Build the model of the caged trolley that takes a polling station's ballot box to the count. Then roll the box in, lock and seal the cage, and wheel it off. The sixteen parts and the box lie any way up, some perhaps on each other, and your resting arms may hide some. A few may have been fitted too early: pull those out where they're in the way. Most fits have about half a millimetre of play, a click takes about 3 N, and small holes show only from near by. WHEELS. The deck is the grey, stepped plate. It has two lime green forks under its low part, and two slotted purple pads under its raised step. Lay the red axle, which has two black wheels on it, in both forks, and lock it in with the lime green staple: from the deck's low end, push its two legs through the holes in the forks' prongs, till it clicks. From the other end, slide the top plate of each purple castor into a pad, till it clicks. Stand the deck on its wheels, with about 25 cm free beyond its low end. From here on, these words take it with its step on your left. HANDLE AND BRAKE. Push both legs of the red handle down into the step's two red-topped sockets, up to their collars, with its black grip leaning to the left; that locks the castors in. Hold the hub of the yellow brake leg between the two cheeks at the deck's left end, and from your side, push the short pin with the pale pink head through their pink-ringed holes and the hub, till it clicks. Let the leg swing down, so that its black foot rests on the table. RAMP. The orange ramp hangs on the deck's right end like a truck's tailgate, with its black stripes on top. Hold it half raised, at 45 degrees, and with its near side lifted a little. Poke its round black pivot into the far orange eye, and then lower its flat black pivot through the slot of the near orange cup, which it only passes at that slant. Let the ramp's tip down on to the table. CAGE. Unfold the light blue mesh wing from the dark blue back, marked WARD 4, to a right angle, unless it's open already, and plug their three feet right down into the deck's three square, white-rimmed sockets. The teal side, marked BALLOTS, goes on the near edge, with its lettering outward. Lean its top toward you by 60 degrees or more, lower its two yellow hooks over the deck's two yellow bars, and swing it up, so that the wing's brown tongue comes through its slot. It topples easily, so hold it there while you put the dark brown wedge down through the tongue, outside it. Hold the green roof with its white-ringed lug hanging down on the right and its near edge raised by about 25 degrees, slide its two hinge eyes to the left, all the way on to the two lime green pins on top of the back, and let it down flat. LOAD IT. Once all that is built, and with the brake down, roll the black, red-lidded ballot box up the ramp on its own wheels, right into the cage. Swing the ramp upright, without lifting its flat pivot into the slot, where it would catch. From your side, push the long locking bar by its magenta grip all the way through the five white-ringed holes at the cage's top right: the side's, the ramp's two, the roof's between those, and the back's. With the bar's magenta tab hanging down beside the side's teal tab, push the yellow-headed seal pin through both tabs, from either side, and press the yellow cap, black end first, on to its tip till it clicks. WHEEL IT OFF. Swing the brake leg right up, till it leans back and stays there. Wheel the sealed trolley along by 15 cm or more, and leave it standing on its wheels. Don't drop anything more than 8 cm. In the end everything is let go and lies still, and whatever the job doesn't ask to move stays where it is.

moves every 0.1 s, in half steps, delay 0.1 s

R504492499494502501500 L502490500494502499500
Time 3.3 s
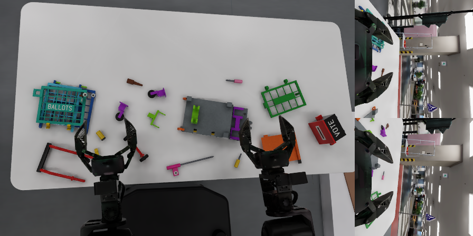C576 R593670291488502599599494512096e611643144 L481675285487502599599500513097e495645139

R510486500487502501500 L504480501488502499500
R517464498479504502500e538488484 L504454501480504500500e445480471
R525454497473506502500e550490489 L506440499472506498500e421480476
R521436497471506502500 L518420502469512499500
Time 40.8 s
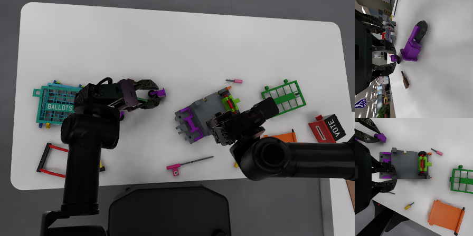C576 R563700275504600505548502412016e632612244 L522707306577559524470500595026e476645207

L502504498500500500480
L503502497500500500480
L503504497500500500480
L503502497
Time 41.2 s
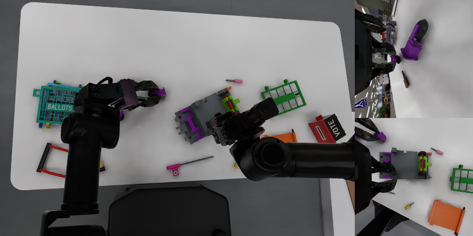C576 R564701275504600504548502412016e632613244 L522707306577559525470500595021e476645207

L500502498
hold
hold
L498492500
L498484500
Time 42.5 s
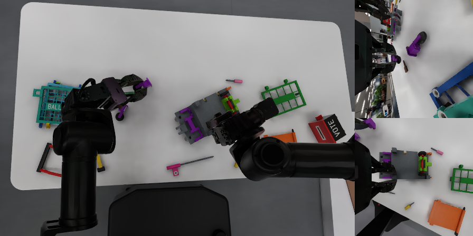C576 R564701275504600504548502412016e632613244 L506702313563562547439501580021e477648199

L435492526500462502490
L434492528500462502490
L439494525500466502490
L448494523500470502490e498500500
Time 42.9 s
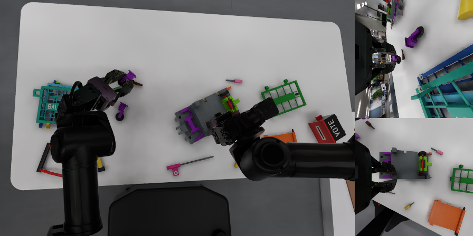C576 R564701275504600504548502412016e632613244 L493702318547564560421501561021e479650196

L461494518500478500490e492498500
L471502512500486502490
L475506513500486502490
L477504511500488500490
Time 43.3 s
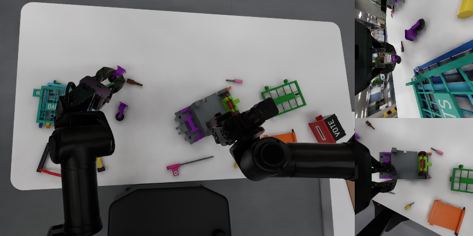C576 R564701275504600504548502412016e632613244 L487703320539565565414500551021e480650196

L488502510502494500490
L492506508
L496508507500498498490
L497508505
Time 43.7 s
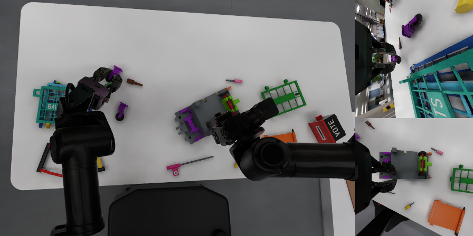C576 R564701275504600504548502412016e632613244 L485706321536566566412501547021e480650196

L496504507e490498500
L499506506e490498500
L495502503502500502516
L498502502500498502516
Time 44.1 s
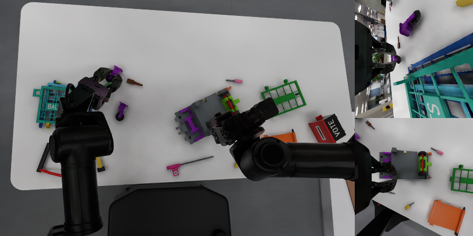C576 R564701275504600504548502412016e632613244 L485707322536565567412501547021e480650197

L498502500500500502514
L500496502502500500506
L500496502
hold
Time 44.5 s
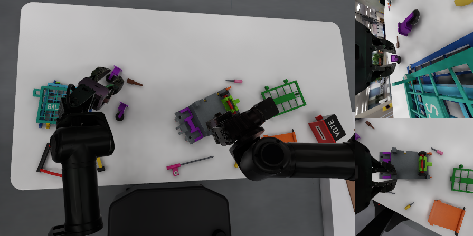C576 R564701275504600504548502412016e632613244 L485708322535565567412500547035e480650197

L500496502
hold
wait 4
L496492491
L489484483
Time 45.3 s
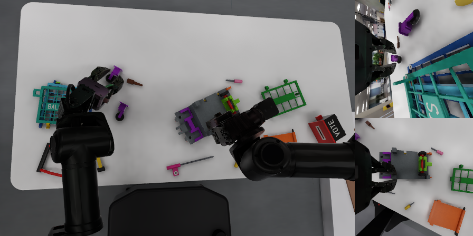C576 R564701275504600504548502412016e632613244 L484707321535565568411500546035e479650195

L484478472498500502500
L477474464
L485486476493500505505
L489506487488500506505
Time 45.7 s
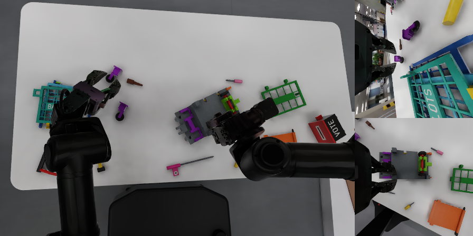C576 R564701275504600504548502412016e632613244 L481703316534567566411500546036e478650192

L500502500495502503500
L499498504
hold
hold
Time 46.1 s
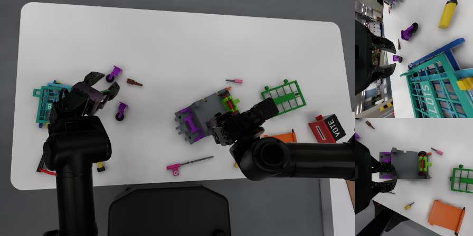C576 R564701275504600504548502412016e632613244 L481704316534569564411500546039e477650193

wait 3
L503502505
L506506510498498500500
L513514517
L516518520498496500500
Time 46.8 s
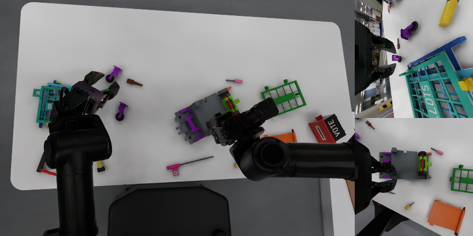C576 R564701275504600504548502412016e632613244 L482705317533569564411501546039e478650194

L513514513
L512510511
L508510512
L508510512
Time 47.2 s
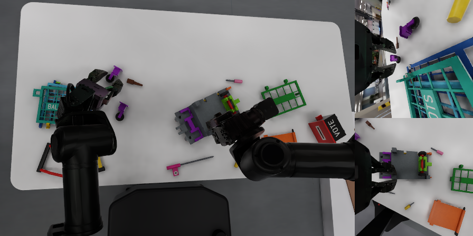C576 R564701275504600504548502412016e632613244 L483708320532570564410501544039e479650197

L508510510
L507508508
L508508508
L508508510
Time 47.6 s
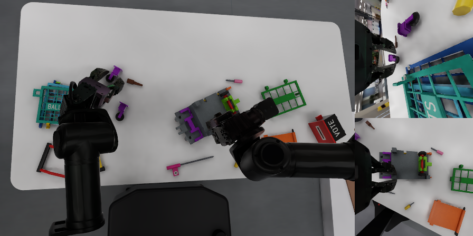C576 R564701275504600504548502412016e632613244 L484709321532570564410501544039e480649199

L509506506
L505502503500500498461
L504500501500500498461
L502498500500500500470
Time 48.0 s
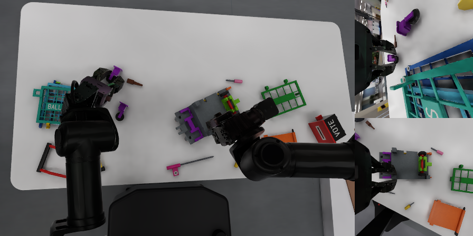C576 R564701275504600504548502412016e632613244 L485710322533570564410501544021e480649200

L500498500500500500480
L502500502500500500480
L502500500500500500480
hold
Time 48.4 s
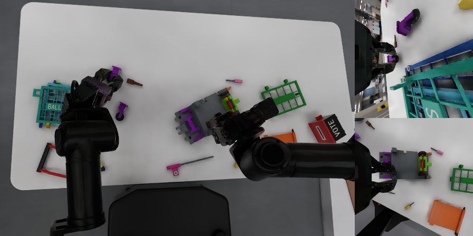C576 R564701275504600504548502412016e632613244 L485710322532570564410501544021e480649200

hold
hold
hold
L500490498
L500480498
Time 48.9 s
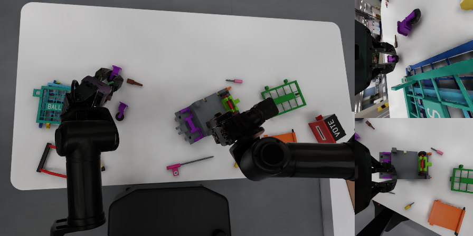C576 R564701275504600504548502412016e632613244 L485710322532570564410501544021e481649200

L504456499
L507442495502504502490
L510438494506514510490
L511448488507520516490
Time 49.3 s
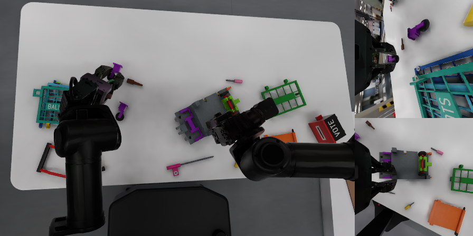C576 R564701275504600504548502412016e632613244 L486699322533570564412498548021e478649198

L512466484510526521490
L515476487511530523490
L514486483509532525490
L518486484509532525490e453486483
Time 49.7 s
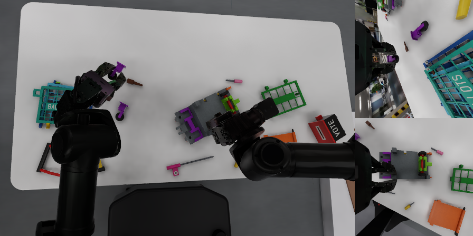C576 R564701275504600504548502412016e632613244 L489693319535570562425482563021e472648195

L518486482511532523490
L519486480511534523490
L519490478511534523490
L519488480511532523490
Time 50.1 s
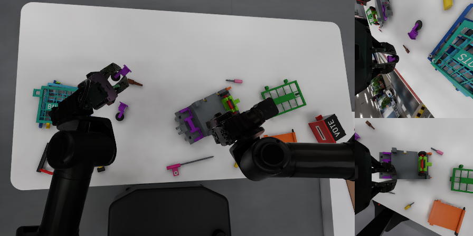C576 R564701275504600504548502412016e632613244 L493690316537571560445465576021e463645192

L522490476511532523490
L524490477511532523490
L526492475511532523490
L526492473511534523490
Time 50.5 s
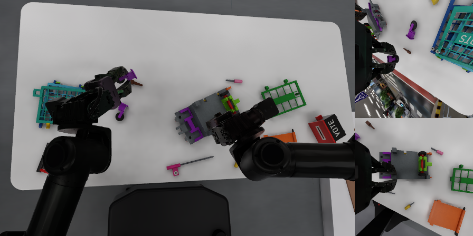C576 R564701275504600504548502412016e632613244 L497687312539572558470451582021e457642190

L526494473512534521490
L525494473512532521490e477486491
L526494473514532521490e479488491
L529496472514534521490
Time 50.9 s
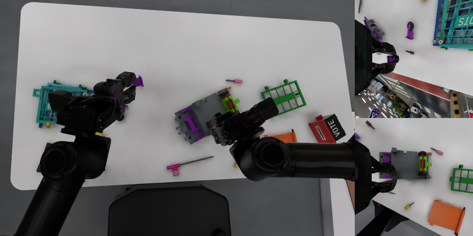C576 R564701275504600504548502412016e632613244 L502685308541573555494442581021e452639188

L526496473514534521490
L526496473512532519490
L528492476514532520490
L528492476514534520490
